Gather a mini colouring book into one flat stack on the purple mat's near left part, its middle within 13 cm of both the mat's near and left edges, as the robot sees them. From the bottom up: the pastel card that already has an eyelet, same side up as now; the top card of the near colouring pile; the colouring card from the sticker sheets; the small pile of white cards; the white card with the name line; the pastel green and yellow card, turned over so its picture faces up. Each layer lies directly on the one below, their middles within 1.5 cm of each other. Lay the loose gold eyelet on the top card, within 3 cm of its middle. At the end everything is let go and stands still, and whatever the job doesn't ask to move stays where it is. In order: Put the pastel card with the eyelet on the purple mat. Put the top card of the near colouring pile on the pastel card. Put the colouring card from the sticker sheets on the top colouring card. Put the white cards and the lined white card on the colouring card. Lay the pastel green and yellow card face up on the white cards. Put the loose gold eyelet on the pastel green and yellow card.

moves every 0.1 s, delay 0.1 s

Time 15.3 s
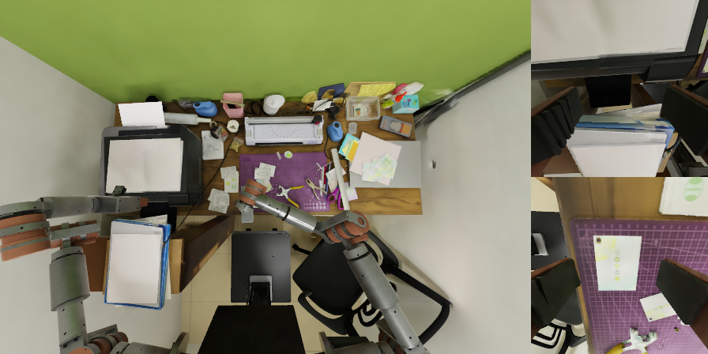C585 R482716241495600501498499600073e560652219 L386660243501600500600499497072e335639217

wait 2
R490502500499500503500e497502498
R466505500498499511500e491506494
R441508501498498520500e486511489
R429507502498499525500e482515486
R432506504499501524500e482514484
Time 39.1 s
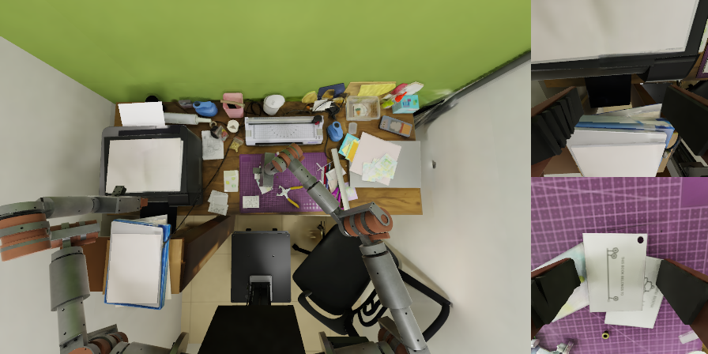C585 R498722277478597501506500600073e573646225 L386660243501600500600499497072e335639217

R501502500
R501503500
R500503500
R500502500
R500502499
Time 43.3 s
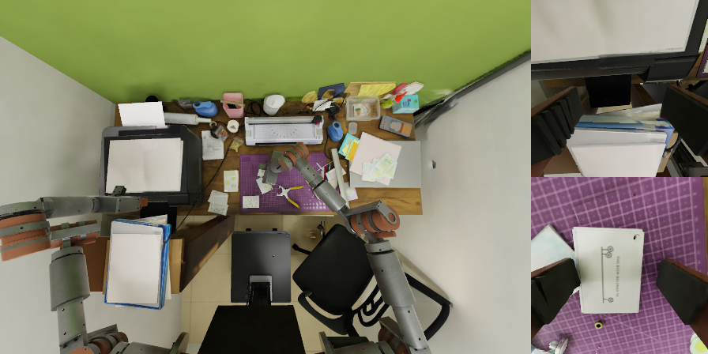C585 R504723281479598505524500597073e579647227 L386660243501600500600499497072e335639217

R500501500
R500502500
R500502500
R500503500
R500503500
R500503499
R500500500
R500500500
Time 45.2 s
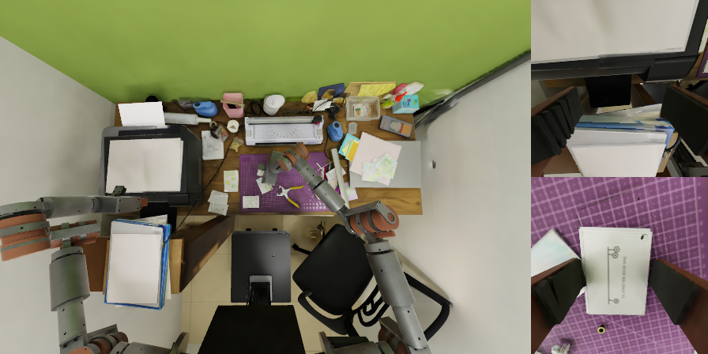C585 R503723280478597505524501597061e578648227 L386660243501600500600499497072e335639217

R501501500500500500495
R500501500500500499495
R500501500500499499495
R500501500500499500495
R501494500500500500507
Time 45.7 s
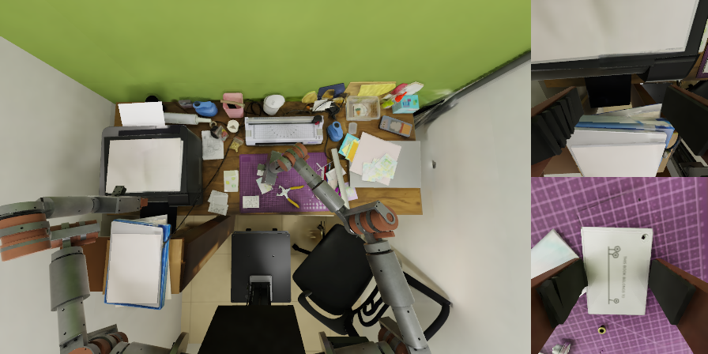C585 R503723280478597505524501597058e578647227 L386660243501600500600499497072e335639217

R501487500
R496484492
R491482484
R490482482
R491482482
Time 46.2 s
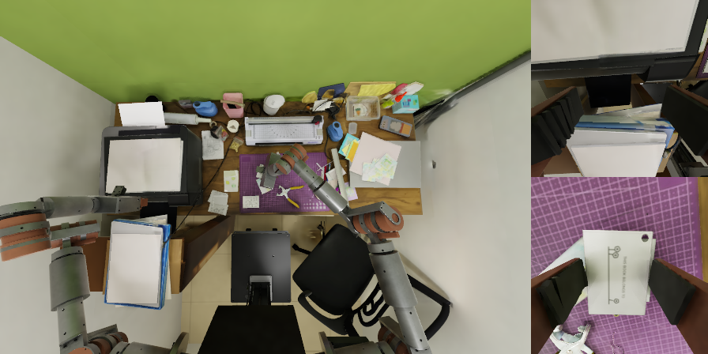C585 R502717276479598504524501597058e580645227 L386660243501600500600499497072e335639217

R495490490
R499498499
hold
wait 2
R503509508e499504499
R510526523500499501500e496510498
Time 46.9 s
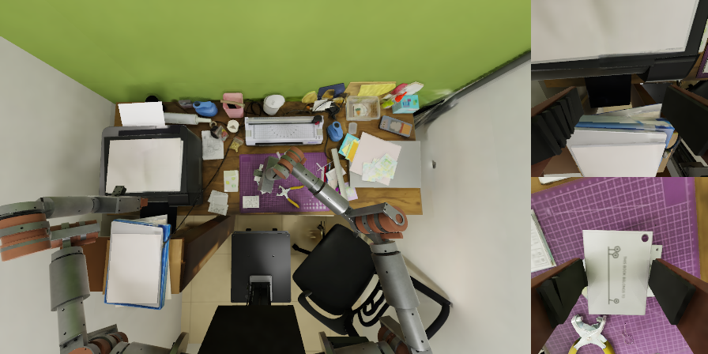C585 R499712272478598505524501597058e581644228 L386660243501600500600499497072e335639217

R512530523e496511497
R507515509e499506499
R501502500
hold
hold
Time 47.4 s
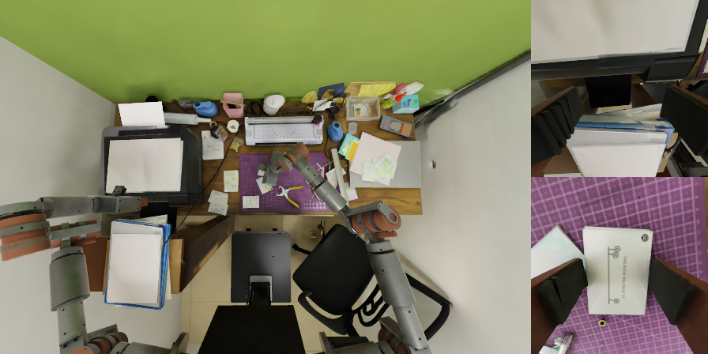C585 R504722280478597505523501597058e579647227 L386660243501600500600499497072e335639217

hold
hold
R500500500501499500515
R500501500501499500515
hold
hold
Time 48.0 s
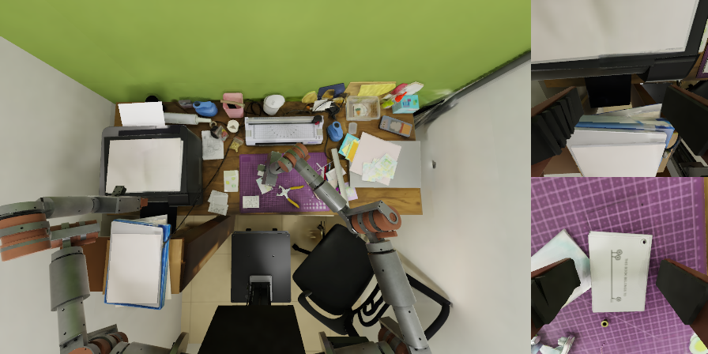C585 R503721279478597505522500598073e579647227 L386660243501600500600499497072e335639217

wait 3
R500502500
R500503500
R500502500
R500502500
R500502500
R500503500
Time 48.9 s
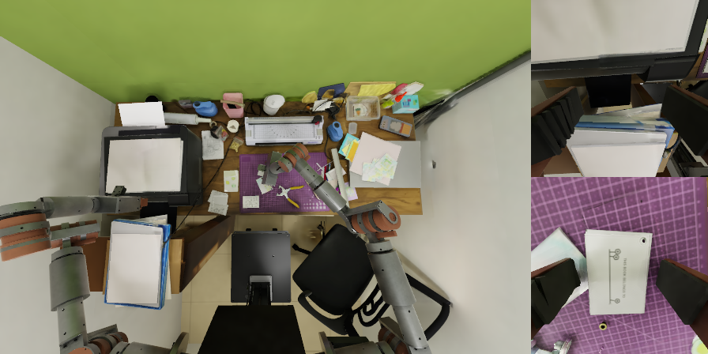C585 R503722279477597505522500598073e580648227 L386660243501600500600499497072e335639217

R500503500
R500502500
R501502500
R501502500
R500502500
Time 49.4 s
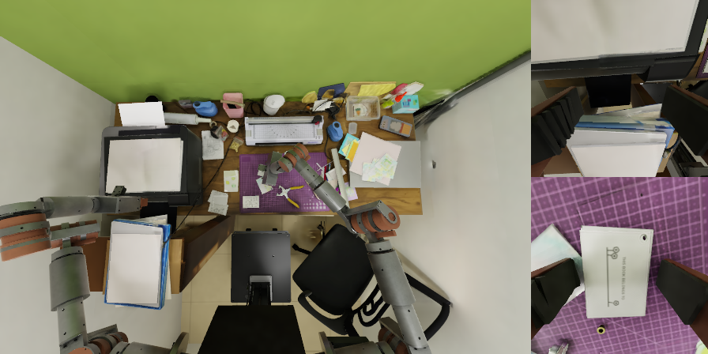C585 R503724280478597505523500597073e580648227 L386660243501600500600499497072e335639217

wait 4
R500501500500500500495
R500501500500500500495
R500500500500500500495
R501500500500500500495
R501501500500500500495
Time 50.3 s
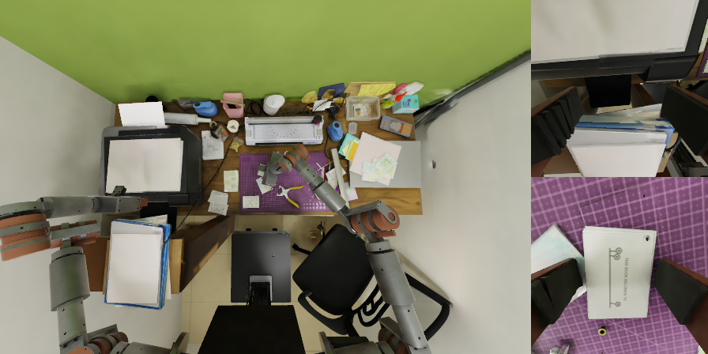C585 R503724279477597505522500598067e579648227 L386660243501600500600499497072e335639217

R500501501500501500495
R500501500500500500495
R500500500500500500495
R500500500500500500495
R500501500500500500495
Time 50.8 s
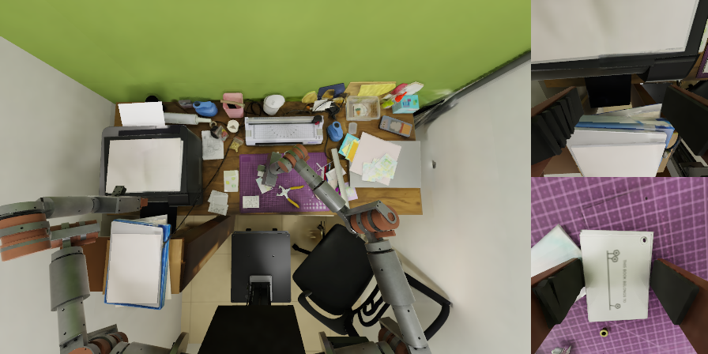C585 R502724279477597505522501598060e579648227 L386660243501600500600499497072e335639217

R501501500500500500495
R501500500500500500495
R500500501500500499495
R500494501500500499507
R500487500
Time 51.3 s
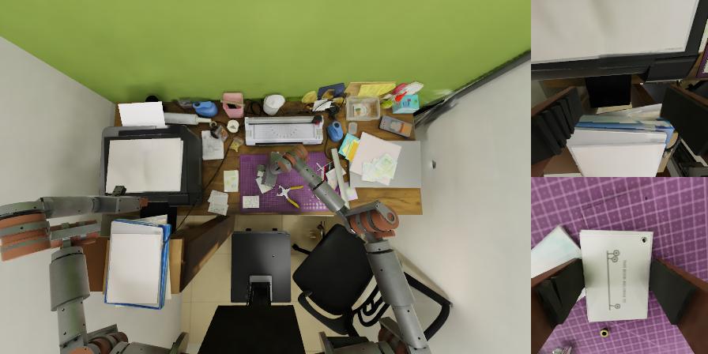C585 R502724279477597504523501597058e579648227 L386660243501600500600499497072e335639217

R496483492
R492482484
R491482482
R491482482
R495490490
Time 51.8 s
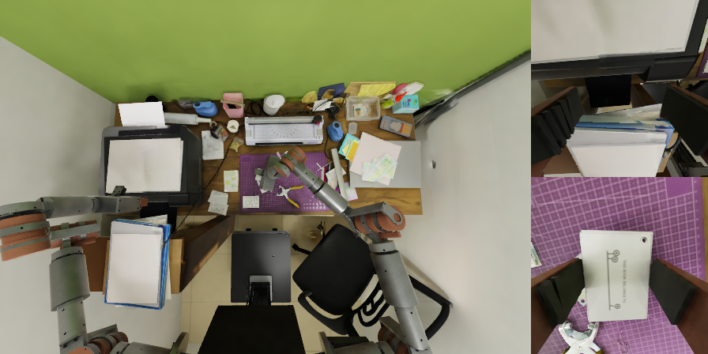C585 R500715272478597505523501597058e581645228 L386660243501600500600499497072e335639217

R499498499
hold
hold
hold
R494502492501498500500e500503500
R480507471501493501500e497508498
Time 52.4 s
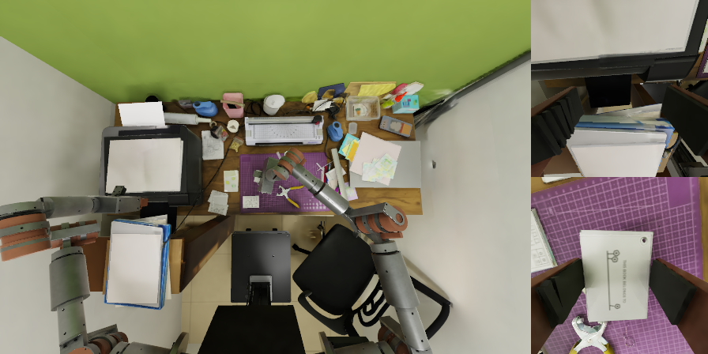C585 R499713271478597505522500597058e581644228 L386660243501600500600499497072e335639217

R469512449501488501500e494512496
R466513435502486501500e492514495
R471511437501487502500e492513495
R482508457500491501500e494509497
R494503483500497500500e497503498
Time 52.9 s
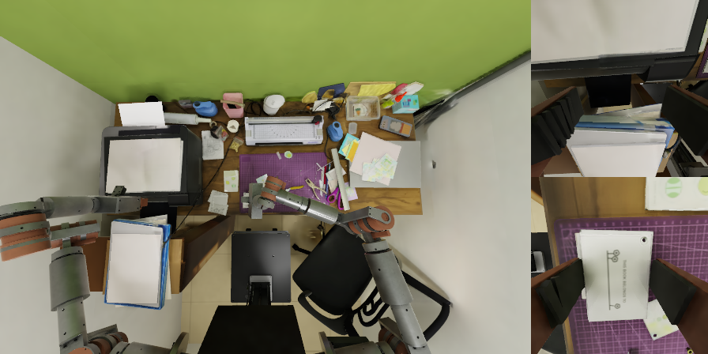C585 R484718243475597502501498600058e579650226 L386660243501600500600499497072e335639217

R499500497
hold
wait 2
R500501501
R500502501
R500503500
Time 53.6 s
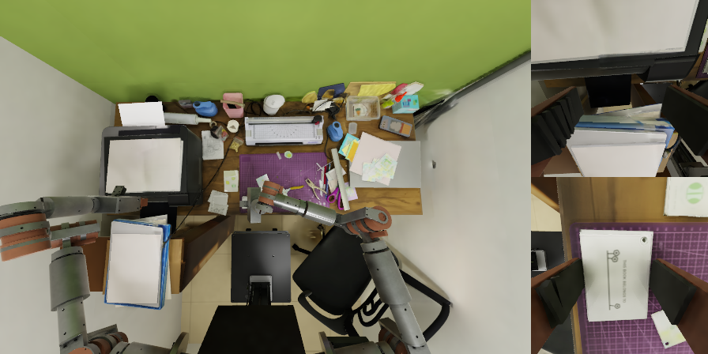C585 R483719240474597502500498600058e578651226 L386660243501600500600499497072e335639217

R500503501501499500500
R501502501
R501502501
R500503501
R500503501
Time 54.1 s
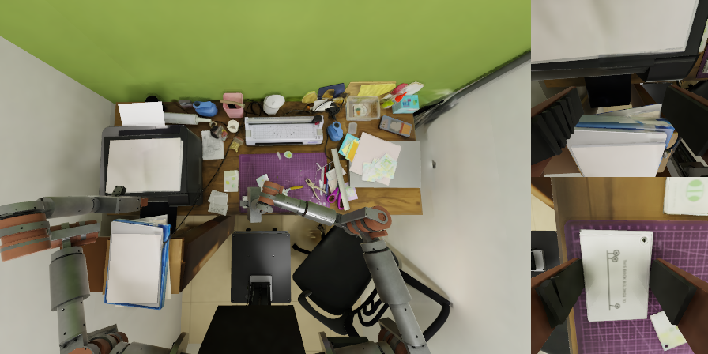C585 R483720241474597502500497600058e578651226 L386660243501600500600499497072e335639217

R500502500501499501500
R500502500
R501503501
R501503501
R501502501
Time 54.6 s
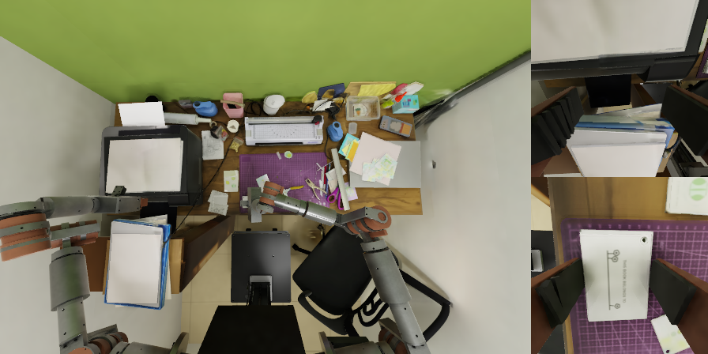C585 R483721241473596503499496600058e579652226 L386660243501600500600499497072e335639217

hold
hold
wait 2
R500500500500500500514
R499500500500500500514
hold
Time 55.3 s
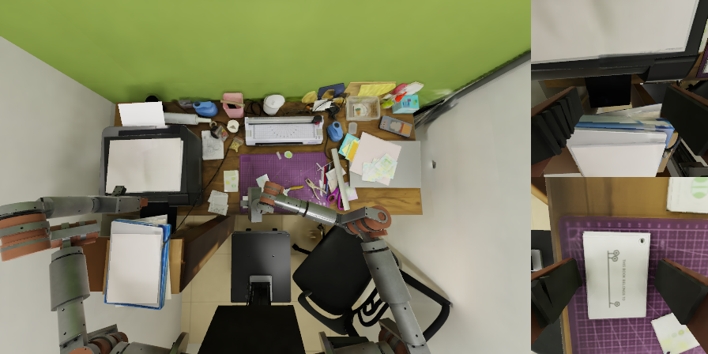C585 R483721241474596503499496600070e579652226 L386660243501600500600499497072e335639217

hold
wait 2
R500493500
R500486500
R506483508
R513482515
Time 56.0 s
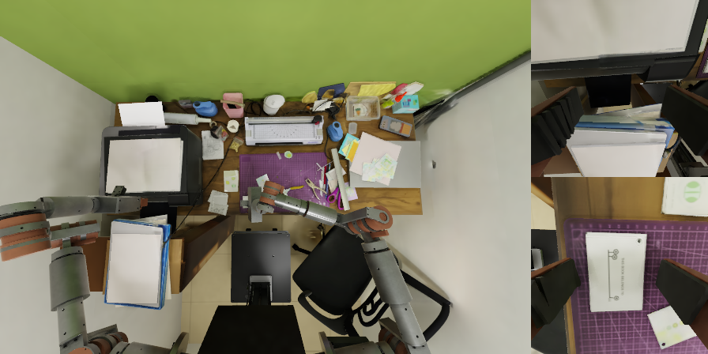C585 R483719241474597503498496600072e579651226 L386660243501600500600499497072e335639217

R509489510
R502497503
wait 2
R500500500500501500500e499500500
R502501502500504499500e500500500
R504502505499509499500e500500500
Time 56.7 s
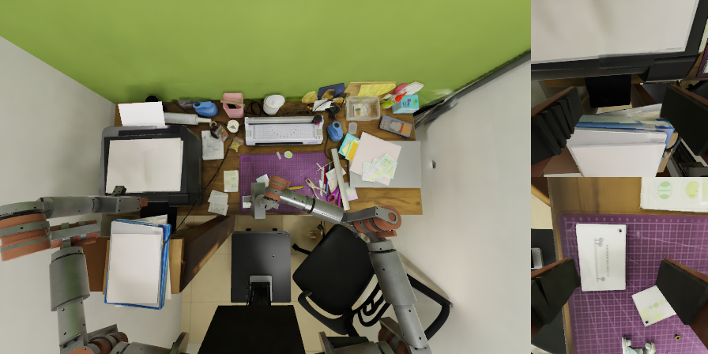C585 R487715246474597504500496600072e582648227 L386660243501600500600499497072e335639217

R505503507499513499500e501500500
R507504508499516499500e501501500
R509505509498519499500e502501500
R510505511498521498500e501501500
R511505512499522498500e501501500
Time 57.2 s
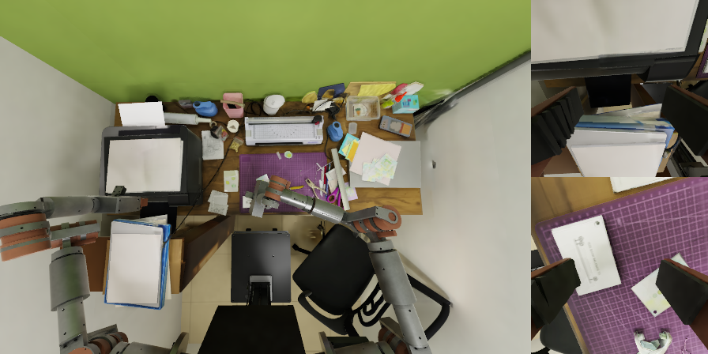C585 R490716250478597508530499595072e582649227 L386660243501600500600499497072e335639217

R511505512499523499500e502501500
R512505512499524500500e502501500
R511505512499523500500e502501500
R511504512500522499500e501501500
R511503511500522500500e501501500
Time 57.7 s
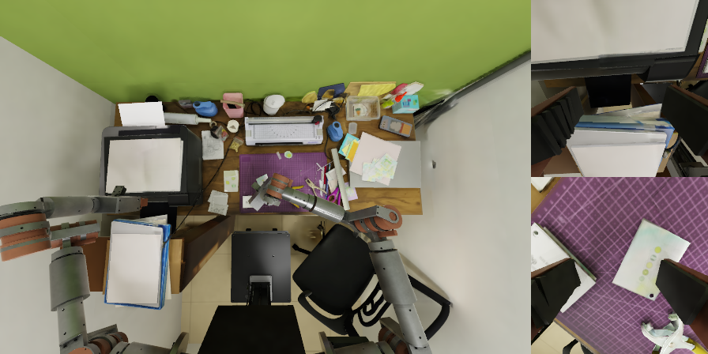C585 R496719256484598514566500575072e583649227 L386660243501600500600499497072e335639217

R510503509500520501500e503501500
R508503508501517500500e501501500
R507502507501513500500e501501500
R505502505500510501500e502500500
R503501503500506500500e501500500
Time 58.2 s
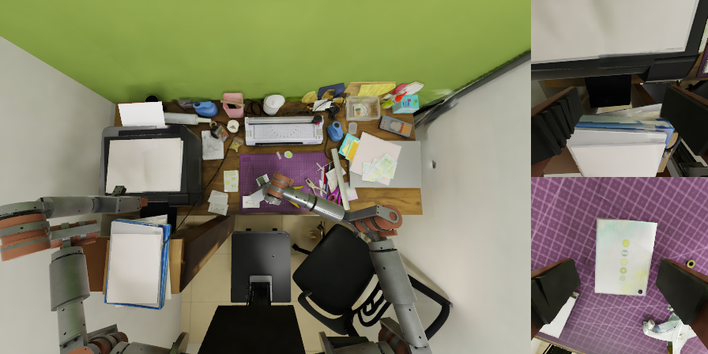C585 R501720261490597520589500546072e584650227 L386660243501600500600499497072e335639217

Re500500500
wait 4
R500502500
R500503500
R499503500500501500500
R499503500
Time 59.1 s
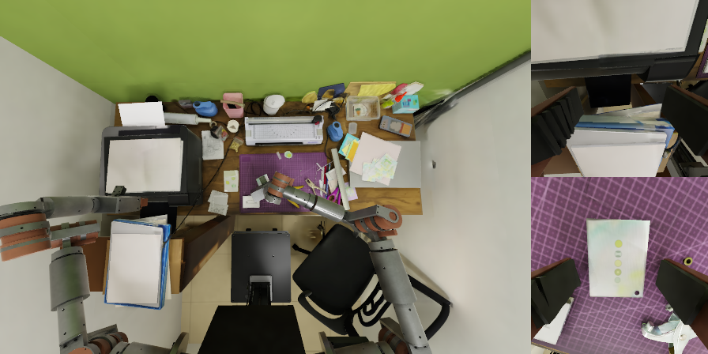C585 R502721262491597520590499543072e584650227 L386660243501600500600499497072e335639217

R500502500
R500502500
R499503500500501500500
R499503500
R499502500
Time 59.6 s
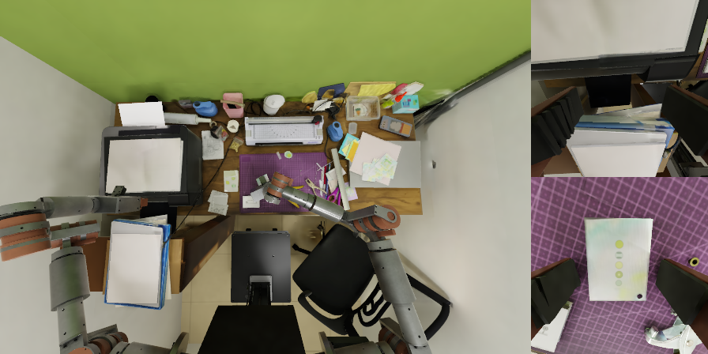C585 R502722262491597521591500541072e583651227 L386660243501600500600499497072e335639217

R500502500
R500502500500501500500
R499502500
R499502500
R500503500
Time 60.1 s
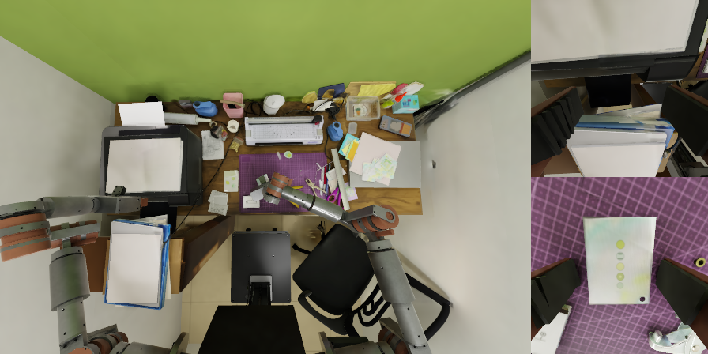C585 R502723262491597521591500541072e583651227 L386660243501600500600499497072e335639217

hold
hold
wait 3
R500500500500501500495
R500500500500501500495
R500500500500500500495
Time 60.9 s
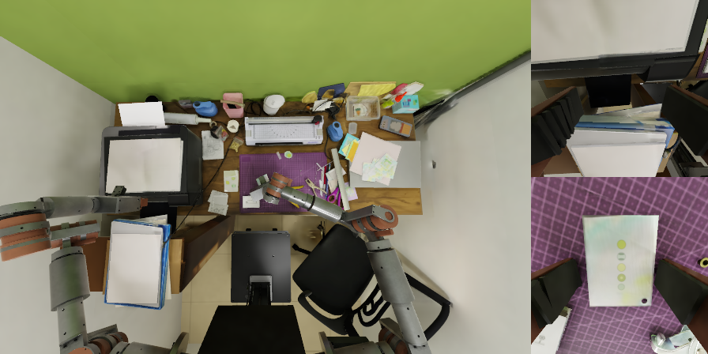C585 R501724262491597521592500540070e582651227 L386660243501600500600499497072e335639217

R500500500500500500495
R500500500500500500495
R500500500500500500495
R500500500500500500495
R500499500500500500495
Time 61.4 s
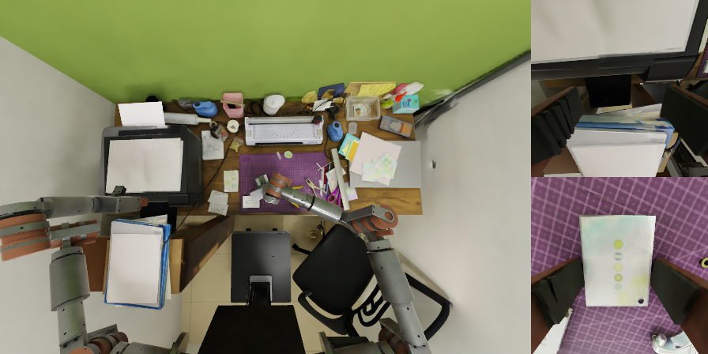C585 R501724262491597521592500540062e582651227 L386660243501600500600499497072e335639217

R500500500500500500495
R500500500500500500495
R500500500500500500495
R500493500500500500507
R500486500
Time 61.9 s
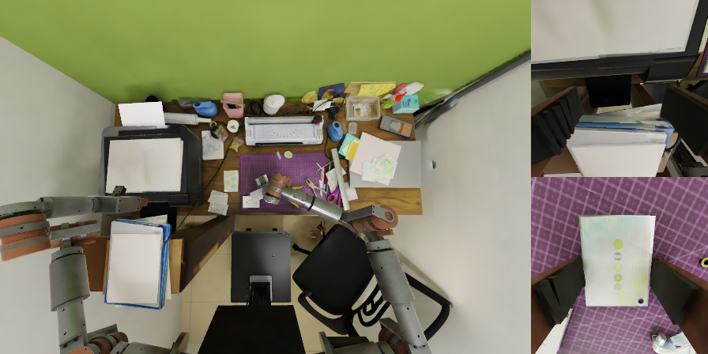C585 R501724262492598521592500540060e582651227 L386660243501600500600499497072e335639217

R491483497
R481481493
R487489495
R496497499
hold
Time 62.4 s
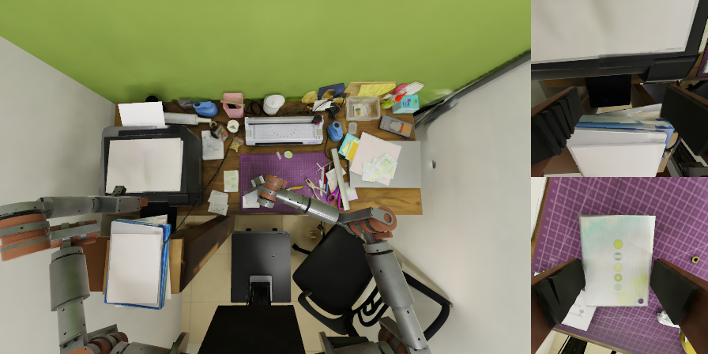C585 R496717260491597521591500541060e578647227 L386660243501600500600499497072e335639217

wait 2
R495493501501497503500e504497501
R482474504505488508500e510489504
R469451505509478513500e517479507
R460430500513472518500e523471508
R459416492517469520500e527467507
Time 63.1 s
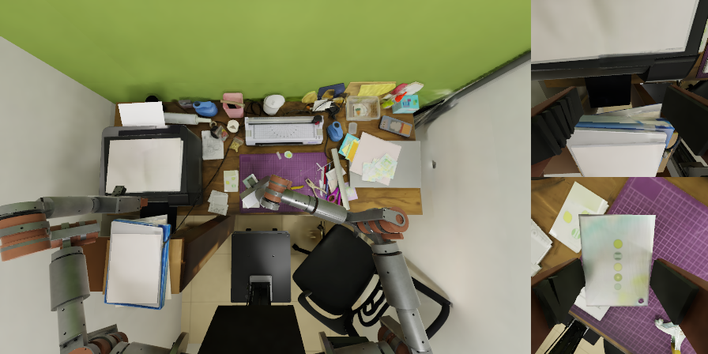C585 R486702260471592525578508562060e583641228 L386660243501600500600499497072e335639217

R465411484519469518500e528466505
R474418478519472516500e525468503
R483434477516478513500e522475501
R493460484510488507500e513485500
R498485495504497503500e505494500
